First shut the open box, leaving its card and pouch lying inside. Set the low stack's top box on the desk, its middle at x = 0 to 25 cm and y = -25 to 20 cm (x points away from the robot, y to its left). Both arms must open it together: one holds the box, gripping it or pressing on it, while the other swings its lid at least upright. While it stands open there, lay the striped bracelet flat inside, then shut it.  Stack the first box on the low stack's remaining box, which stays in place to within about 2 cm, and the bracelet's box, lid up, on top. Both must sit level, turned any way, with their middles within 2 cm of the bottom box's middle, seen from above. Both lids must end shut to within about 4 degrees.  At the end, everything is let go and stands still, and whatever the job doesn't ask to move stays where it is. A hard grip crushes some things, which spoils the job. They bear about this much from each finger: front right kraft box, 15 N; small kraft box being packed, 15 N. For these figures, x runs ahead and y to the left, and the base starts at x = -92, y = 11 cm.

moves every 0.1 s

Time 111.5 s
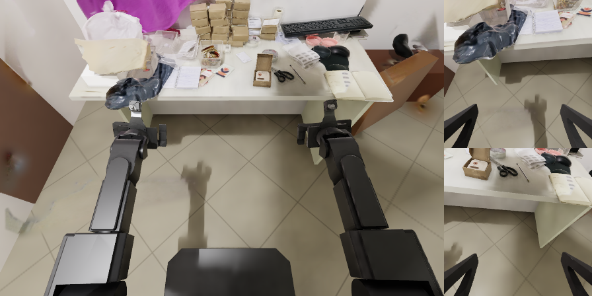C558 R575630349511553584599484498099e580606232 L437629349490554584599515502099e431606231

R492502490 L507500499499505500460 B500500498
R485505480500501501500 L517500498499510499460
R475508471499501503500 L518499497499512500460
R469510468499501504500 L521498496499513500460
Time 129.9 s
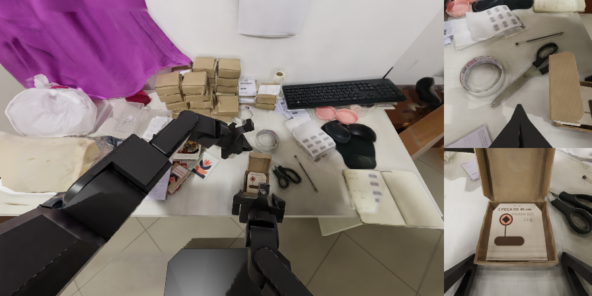C559 R526652301508557581599501489099e568606208 L523639332579562501501501400000e439586280

R498500501 L500503498
R498499501 L501502499
L500502499
hold
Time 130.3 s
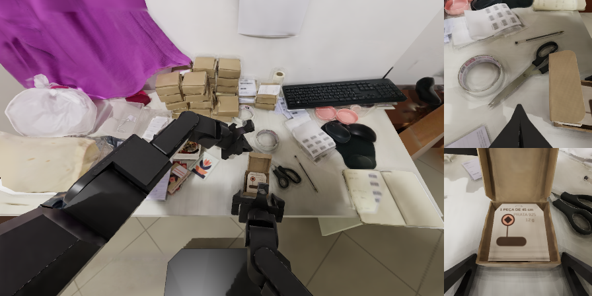C559 R525652301508557582599501490099e568606208 L523640332578562501501500400000e439586280

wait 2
R500499502500500500495 L500500499501500500508
R500498504500500500495
R500498504500500500495
R500499501500500500495
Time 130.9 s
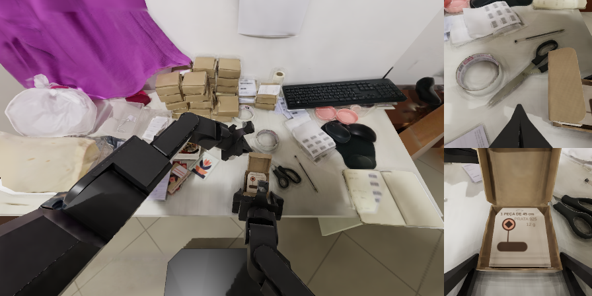C559 R525652302508557582599501490094e568606209 L523641332578562501502500400000e439586279

R500500500500500500495 L499498501
R500500499500500500495 L500498501
R500500499500500500495 L501498501
R500500499500500500495
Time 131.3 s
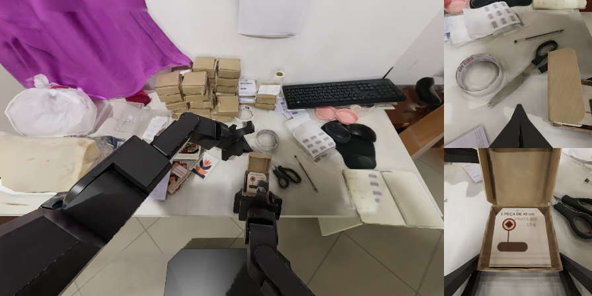C559 R525652302508557582599501490086e568606209 L523641332578562501501500400000e439586279

R501500499500500500495
R500501499500500500495
R500500499500500500495
R500501499500500500495
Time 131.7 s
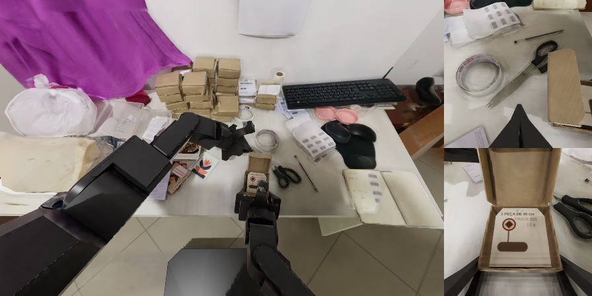C559 R525652302508557582599501490078e568606209 L523640332578562501501501400000e439587278

R500500499500500500495 L501493492
R501501499 L502487484
R500500500 L502485473500500496500
L496491467
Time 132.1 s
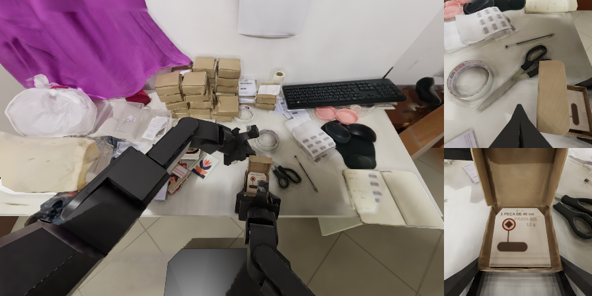C559 R525652302508557582599501490077e568606209 L525637324577563501500501400000e437590272

L495495476
L496499479
L496503479
L496500488
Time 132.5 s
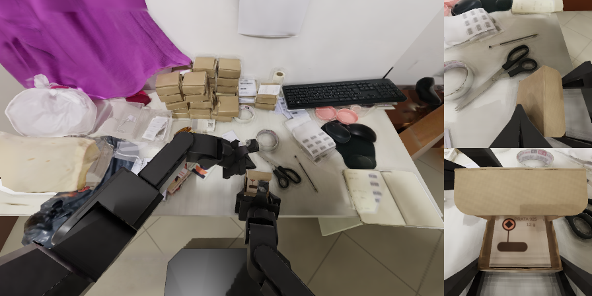C559 R525652302508557582599501490077e568606209 L524638314578562501499502400000e434595264

L495508487
L495510489
L495510490
L495512490
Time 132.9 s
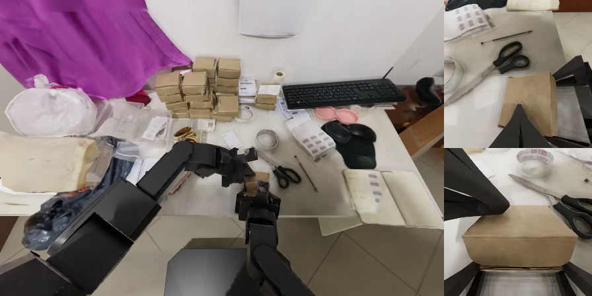C559 R525652302508557582599501490077e568606209 L524641310579561501500502400000e433597260

L496511493
L496511493
L495512492
L495509495
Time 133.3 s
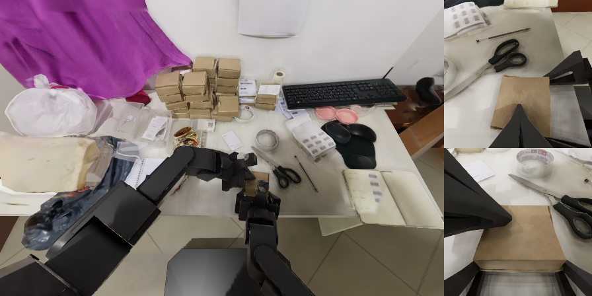C559 R525652302508557582599501490077e568606209 L524643308579561502500502400000e433597258

L495510496
L495511498
Re504500504 L495513497
Re504500504 L494514497498499502500
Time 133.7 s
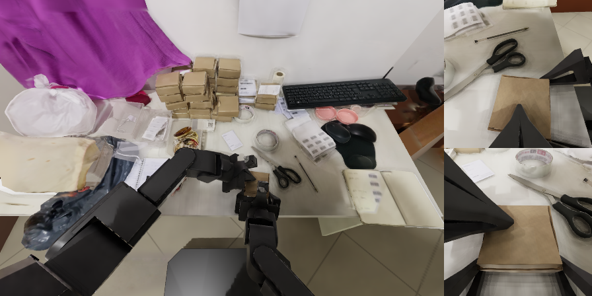C559 R525652302508557582599501489077e568606209 L524644308580560502500504400000e433597258

L494512497497499502500
L495510498498499502500
R502500501 L495508498
L495508497
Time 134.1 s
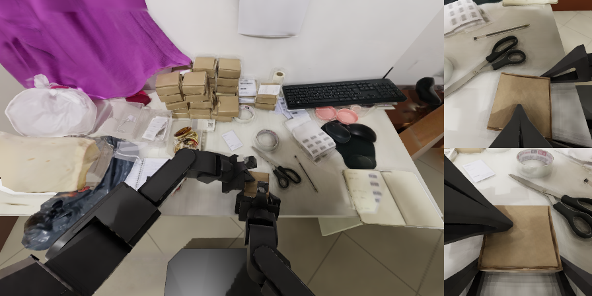C559 R525652302508557582599501490077e569606209 L524645308579561502500503400000e433597258

L496507497
L496507498
L496506498
L496506498
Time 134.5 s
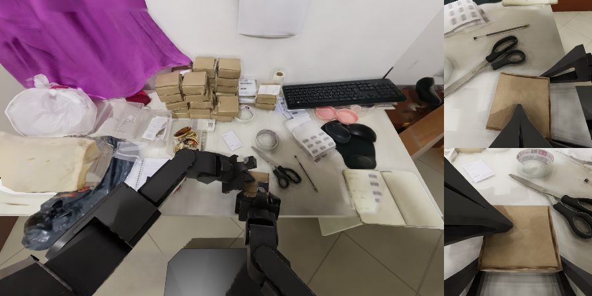C559 R525652302508557582600501490077e569606210 L524645308579561502500503400000e433597258

L496506498
L496506498
R500500501500501500495 L495499498
R500500501500501500508 L493493498
L483484497
L475474497
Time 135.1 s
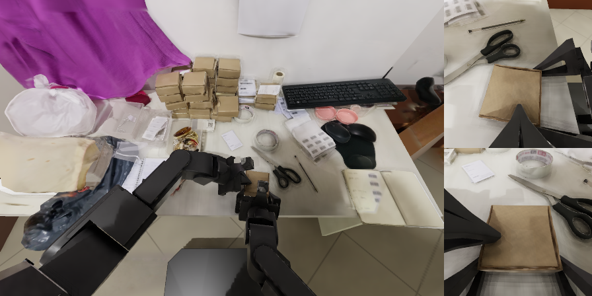C559 R525652302508557582599501490077e569606210 L519645305577564499501498400000e430597255

L474468502503499498500
R495491507 L478466502504496496500
R492481515500499500500 L477470497504493496500
R491475520 L475477491504493497500
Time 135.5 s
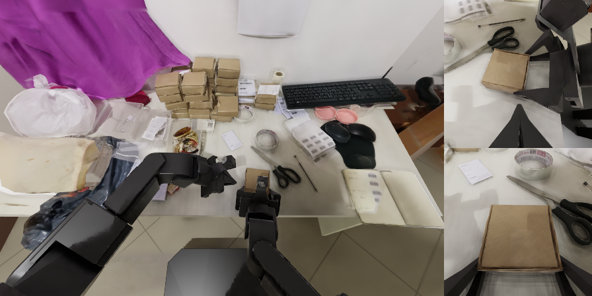C559 R526651304509559580599499489077e569606212 L509638303577563504506498400000e421597248

R484479527503498502500 L474481489504492497500
R480488532502498502500 L474480490504490497500
R478494534 L475483487504490497500
R478499531 L475484486504490497500
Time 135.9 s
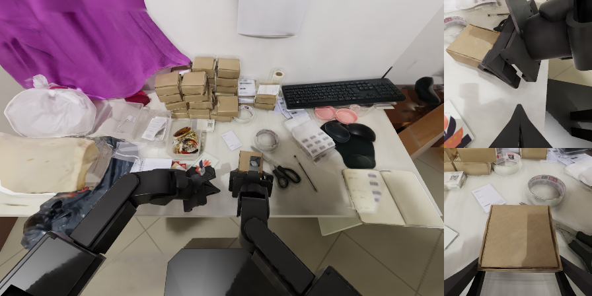C559 R519644318507556582600501491077e564607224 L496636295576563516522498402000e411595230

R479502529500498500500 L474483487504489497500
R481502529 L473484488504489498500
R481502530499498500500 L473485487504489498500
R480501531e487495536 L473485488504489498500
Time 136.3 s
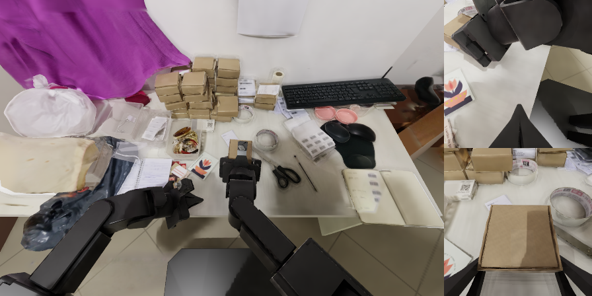C559 R512645330505557582600501493077e559607236 L484635288573561529538498408000e405592214

R482501531e487494537 L473486487504490498500
R488502525 L472486488504490499500
R492507516 L471485488504489499500
R498509511 L473485488504489499500
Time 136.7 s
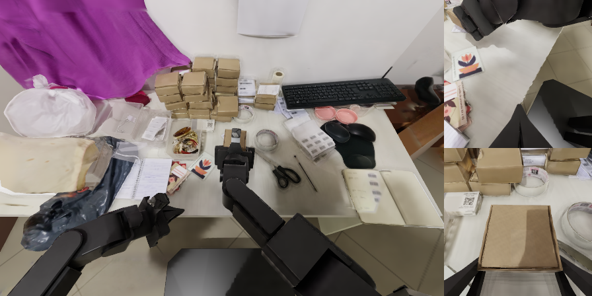C559 R509645339505557582600501494077e555605246 L473634282569560540551498414000e401586200

R500508508 L477487490504491499500
R499503507 L482487494504493499500
R496503504e502497510 L484487497504494500500
R496503503e503497510 L487487499504495499500
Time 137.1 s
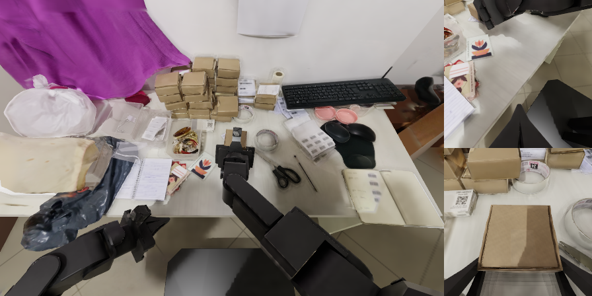C559 R508648342505558581600502493077e555604250 L464634276564560549561498421000e399579189

R496499504502497498500 L490488500504496499500
R501501502 L492488502504497500500
R502504500 L495488502504498500500
R501502500 L498488504504499499500
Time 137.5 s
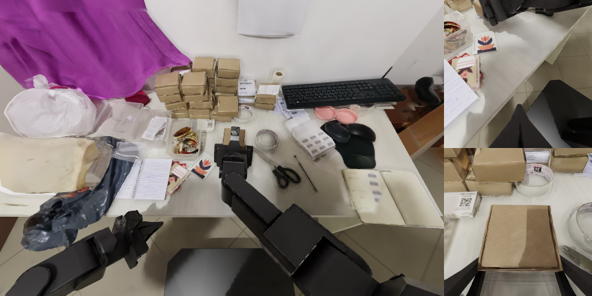C559 R508648343505557582600501494077e555604252 L461633274562559551565499424000e399577185

R501503502 L500489506503500500500
R501505503e504497509 L501489508503500500500
R501505502e504497510 L502488508504500499500
R501503502 L502488508504500499500
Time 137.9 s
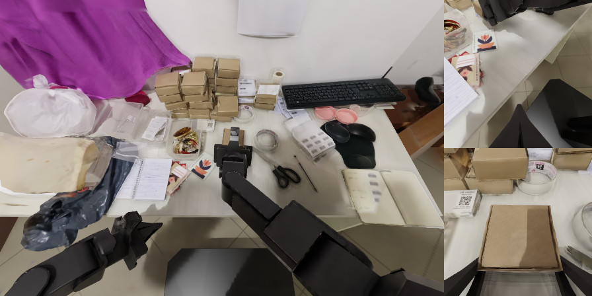C559 R507650344503558582600502494077e556603254 L460634273562560551565499424000e399577185

R501505500 L502488508504500499500
R500505499 L501491506503500499500
R500503499 L501495503
L500498502
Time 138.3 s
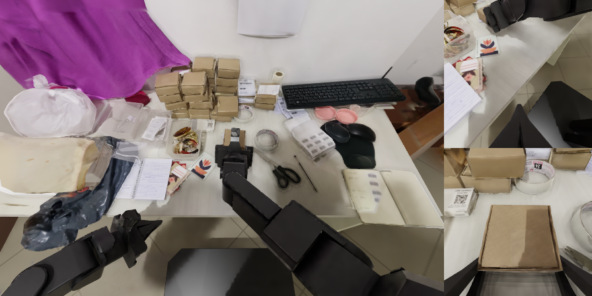C559 R509651344505557582600501494077e556603254 L460631275562558553565500424000e399577184

L500498501
hold
hold
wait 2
R499499498500500500523 L500500500500500500540
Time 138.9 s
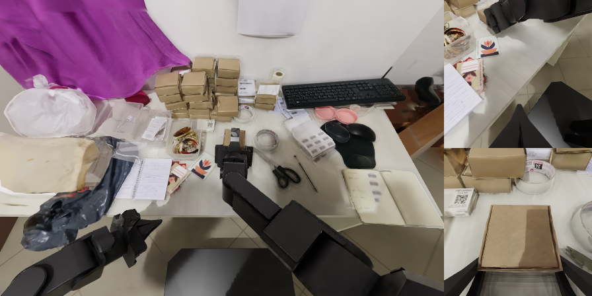C559 R508651344504557582600501494082e556603254 L460631275562558553565500424006e399577184

R499499497500500500523 L500500501500500500540
R498496491500500501513 L500500500500500500540
R497494486 L500500500500500500540
R501480486500497500500 L500500500500500500540
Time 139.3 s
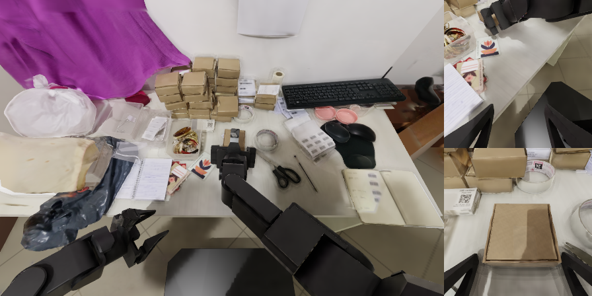C559 R508649341504558581600501495098e557603253 L460631275562558553565500424069e399577184

R507469489499494499500e531499499 L500500500500500500539
R509464496502494500500e532497503 L500500500500500500523
R506472502503489500500 L500500500500500500509
R503478505501483500500
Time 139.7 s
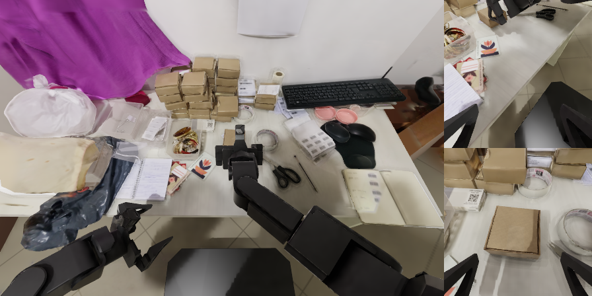C559 R510642338494561579600500508098e569602253 L460631275562558553565500424098e399577184

R508483507500481499500
R515487508500482498500
R511490507499482498500
R507490506499482498500
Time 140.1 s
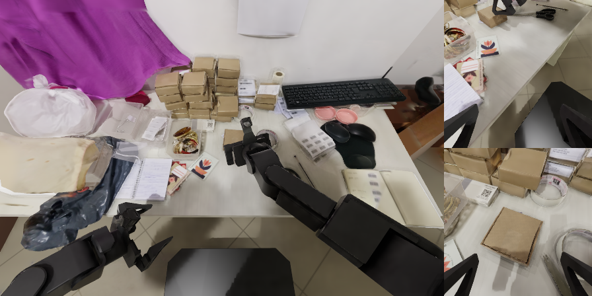C559 R514639341474564573594498535098e584596259 L460631275562558553565500424098e399577184

R508491506499482498500
R509493506499482498500
R511495506499484497500 L514505498501498499500
R510498506499485497500 L528510496502496498500
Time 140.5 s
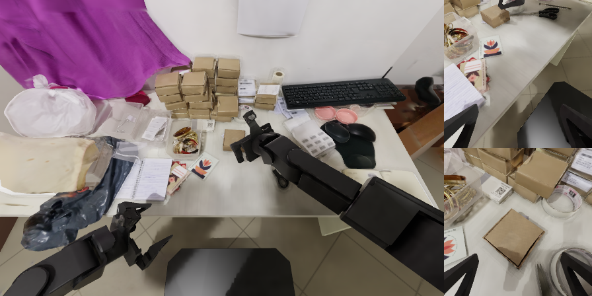C559 R516637343457566562581499558098e594588265 L461632276560558556567503425098e401578184

R509501504499489497500 L535509493501496496500
R512503504499490497500 L538509491501497495500
R509503503498487498500 L536512491502497497500
R512503506498490496500 L535512489500497496500
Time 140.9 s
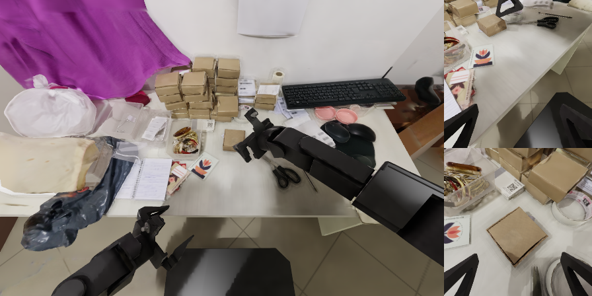C559 R517637344448568552569498572098e599583270 L474634275559552562570504429098e412584180

R514502507499490496500 L536513488499496495500
R510503504498487497500 L534518488500496497500
R512504504498490497500 L534518487498497497500
R513503507498490497500 L534518487498497497500
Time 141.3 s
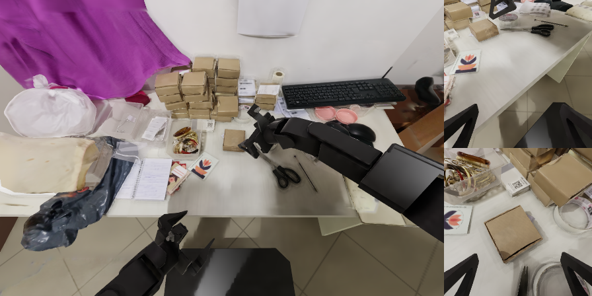C559 R519636345441570540555499584098e601577276 L485637274557547567575504434098e424588177

R511504504498489497500 L532517489500496497500
R513504507499491497500e499490512 L534517487498497496500
R510503504499495497500 L523515487497499498500
R509504504499497498500 L518512490498499499500
